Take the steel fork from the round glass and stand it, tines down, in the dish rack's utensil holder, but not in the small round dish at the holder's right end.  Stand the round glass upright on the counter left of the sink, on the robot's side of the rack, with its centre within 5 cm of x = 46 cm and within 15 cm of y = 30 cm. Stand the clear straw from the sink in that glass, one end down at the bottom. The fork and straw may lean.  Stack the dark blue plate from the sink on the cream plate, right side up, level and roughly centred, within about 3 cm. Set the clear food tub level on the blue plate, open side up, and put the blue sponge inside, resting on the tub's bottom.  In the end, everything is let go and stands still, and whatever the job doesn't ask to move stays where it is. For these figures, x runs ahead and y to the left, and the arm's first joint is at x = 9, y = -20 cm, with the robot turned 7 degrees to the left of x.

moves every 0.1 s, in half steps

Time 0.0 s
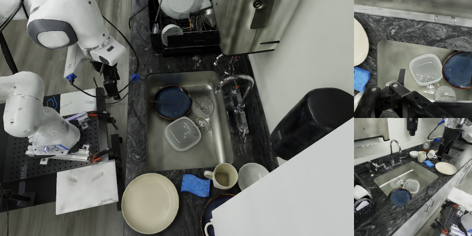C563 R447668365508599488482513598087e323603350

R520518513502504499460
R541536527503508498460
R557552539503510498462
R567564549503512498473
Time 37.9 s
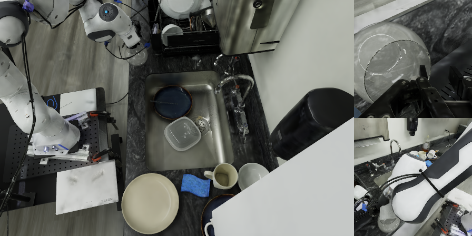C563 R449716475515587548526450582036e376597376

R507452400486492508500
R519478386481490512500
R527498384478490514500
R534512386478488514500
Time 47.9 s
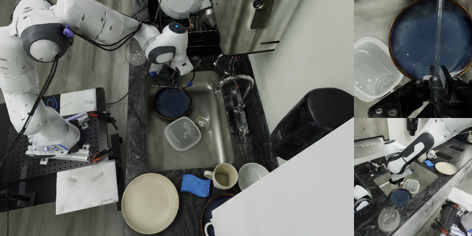C563 R494735417497600491516510598008e402609378

R433336531489520448492
R430336523490522447492
R430344520490522447492
R433350518491522449492
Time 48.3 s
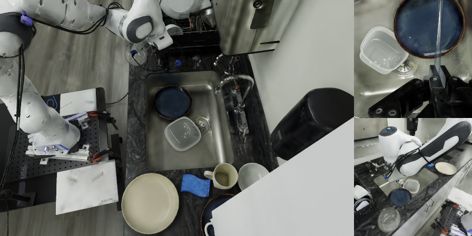C563 R486711423522596481529512595008e384598372

R430364523490522450492
R427372530488522451492
R427398540489520456492
R429422549489518458492
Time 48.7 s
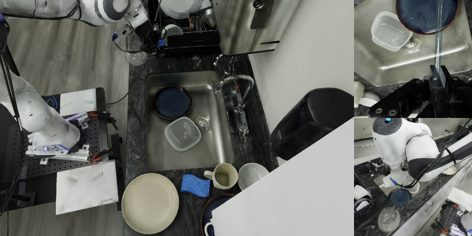C563 R477692429543586472541510591008e372595366

R441446545490516467492
R446466551491514469492
R448476557490514470492
R448480567490514470492
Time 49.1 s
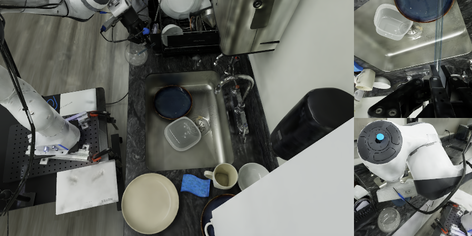C563 R468686436554576464549507587008e369595367

R448488580490514470492
R451496587490514470492
R453502591490514470492
R468506574491512479492
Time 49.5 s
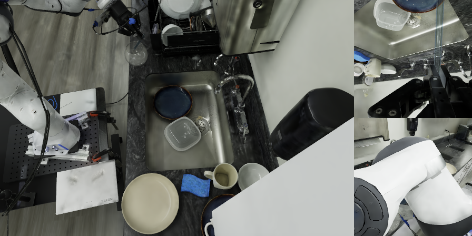C563 R459685446563564457555502584008e370596374

R474528568492510483492
R476546564494510485492
R480570550494508489492
R483588540496504495492
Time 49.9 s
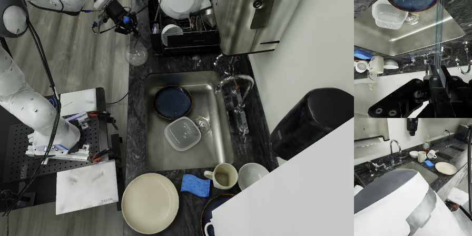C563 R454691454566558453558500581008e374599383

R491576527
R494570519
R497560520
R494556522
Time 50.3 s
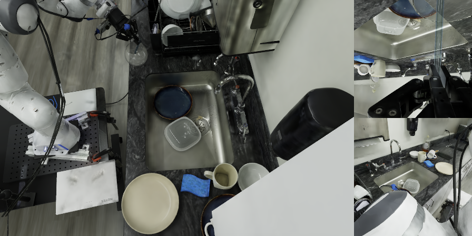C563 R453701454566556451560500580008e377602389

R495550524
R495544524
R495540524
R496536521
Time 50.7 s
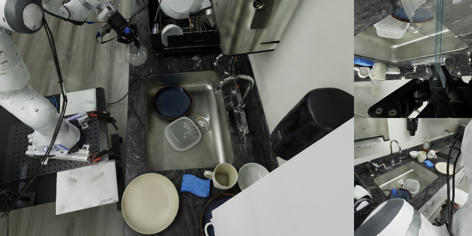C563 R452706455566556450560500580008e379603391

R496532521
R496532521
R496528521
R497528520
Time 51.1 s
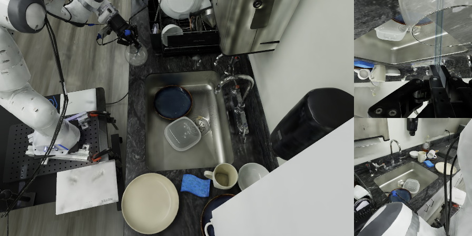C563 R452709455566556450560500580008e379604393

R497526520
R499522518502498503525
R499518518502498503525
R499514518502498503524
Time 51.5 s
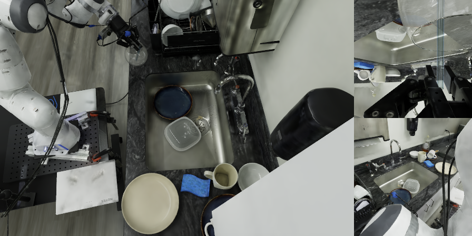C563 R452711455566556450560500580024e380605394

R499512518502498503514
R499512518502498503505
R499510516
R500508510
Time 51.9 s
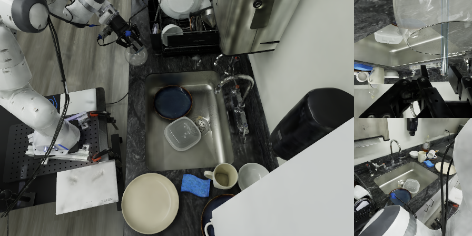C563 R452712457566557451559500581034e380605395

R499506506
hold
hold
hold
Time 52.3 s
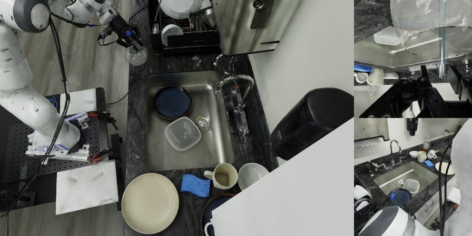C563 R452712458566557452559500581034e380606395

hold
R498498497
R498498497
R499498496
R499498496
R499498496
R499498496
R499498496
R499498496
R499498496
R499498496
R499498496
R499498496
R499498496
R490468503
R480436510
R477418510501498504500
R478410507503496508500
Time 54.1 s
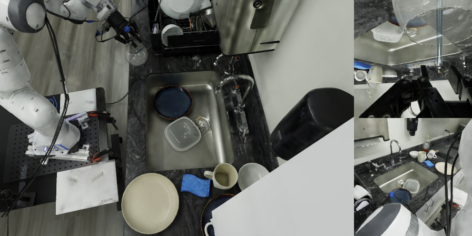C563 R451705459567558453558500582034e378604392

R496428491509488518500
R513450475512482526500
R530472457515474534500
R539486445518470537500
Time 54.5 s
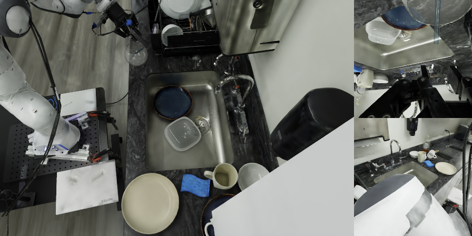C563 R453697458562569463549502587034e374599382

R540490440521470537500
R535490441522468539500
R532490443522468539500
R530490447522468539500
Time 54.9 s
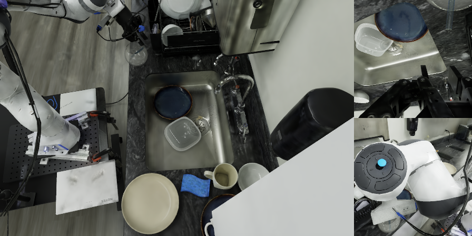C563 R461695450551583480534502594034e369595369

R531490449522468539500
R532492453522466539500
R535494453522466539500
R536494455522466536500
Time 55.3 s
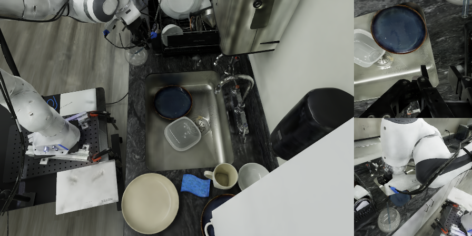C563 R467693442535594497518497598034e367594362

R541504454523466533500
R545512451520464530500
R550528447519464526500
R555536446519464518500
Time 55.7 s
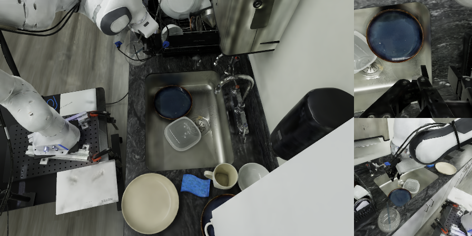C563 R474693433519597512501487599034e369594358

R547536462515472514500
R548548464512474509500
R551556464512474506500
R557560462512474506500
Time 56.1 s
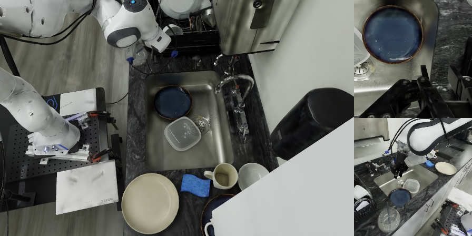C563 R479698425511597523488478597034e372594358

R562566453512472503500
R567568449511472502500
R571568448511472502500
R560552467507480500500
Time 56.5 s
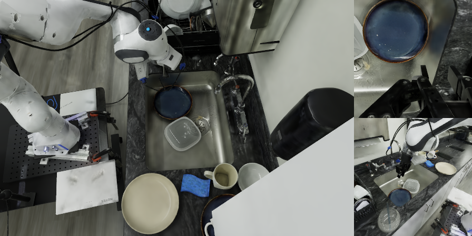C563 R486706416507595532474471592034e379596361

R560554467507480502500
R557554467508476504500
R561560458511472504500
R553552465508478504500
